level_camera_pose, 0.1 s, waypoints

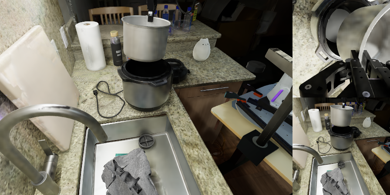R 20 180 745, -7 92 -39, -17 -40 -90, 10. Camera 555, 0 64 77, 100 1 0
R505545436493592461483460410010

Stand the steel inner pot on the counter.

R518545441493592461483461410000
